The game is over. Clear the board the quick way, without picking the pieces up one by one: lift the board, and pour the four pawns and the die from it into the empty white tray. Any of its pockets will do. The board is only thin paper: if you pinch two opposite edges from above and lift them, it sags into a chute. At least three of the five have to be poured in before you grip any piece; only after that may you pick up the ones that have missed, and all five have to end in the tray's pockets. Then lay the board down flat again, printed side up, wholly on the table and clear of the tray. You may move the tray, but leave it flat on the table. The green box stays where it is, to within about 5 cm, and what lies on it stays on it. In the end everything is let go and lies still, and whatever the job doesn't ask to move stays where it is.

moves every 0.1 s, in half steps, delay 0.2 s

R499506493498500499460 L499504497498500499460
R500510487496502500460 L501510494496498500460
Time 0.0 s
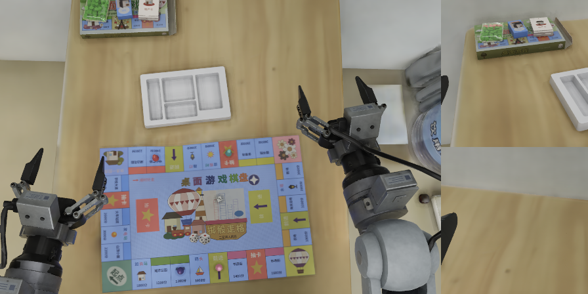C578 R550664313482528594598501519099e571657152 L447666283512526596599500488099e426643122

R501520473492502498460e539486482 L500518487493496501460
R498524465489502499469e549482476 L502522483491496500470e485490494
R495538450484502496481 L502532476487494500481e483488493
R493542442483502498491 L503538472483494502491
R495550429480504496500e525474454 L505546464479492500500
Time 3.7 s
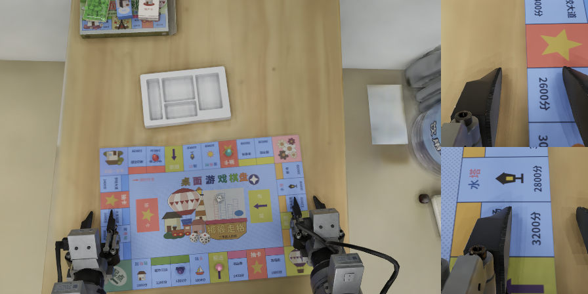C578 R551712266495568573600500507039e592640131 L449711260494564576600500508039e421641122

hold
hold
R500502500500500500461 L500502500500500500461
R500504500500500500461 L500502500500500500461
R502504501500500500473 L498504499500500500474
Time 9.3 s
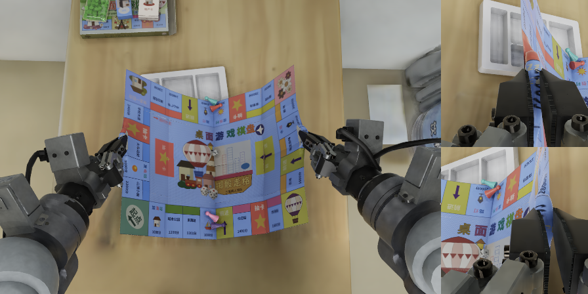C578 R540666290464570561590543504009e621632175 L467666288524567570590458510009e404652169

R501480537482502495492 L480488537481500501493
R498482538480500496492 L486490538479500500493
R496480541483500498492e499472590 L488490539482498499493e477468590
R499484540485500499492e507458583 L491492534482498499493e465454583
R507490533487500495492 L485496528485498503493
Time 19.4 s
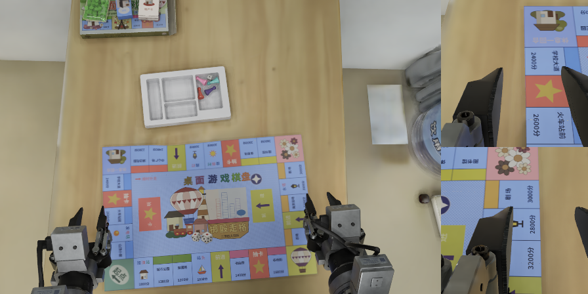C578 R552691266495569572600500508038e637602193 L450690260494565576600500508038e371617182

hold
hold
hold
hold
hold
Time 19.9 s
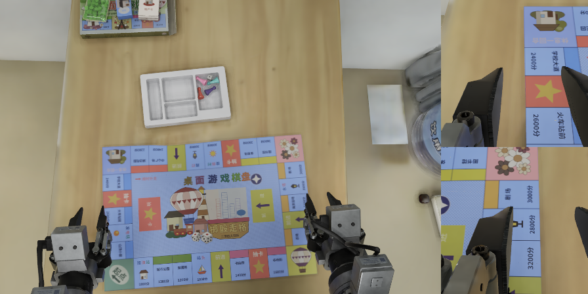C578 R552691267495569572600500508038e637602193 L450690260494565576600500508038e371617182

hold
hold
hold
hold
hold
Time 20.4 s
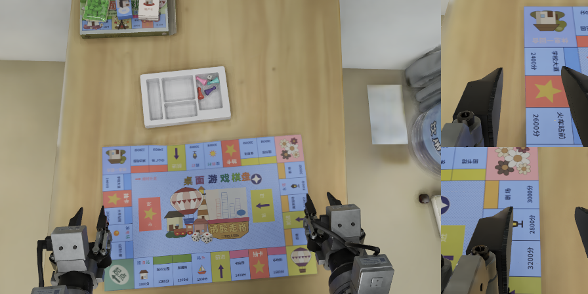C578 R552691267495569572600500508038e637602193 L450690260494565576600500508038e371617182

done
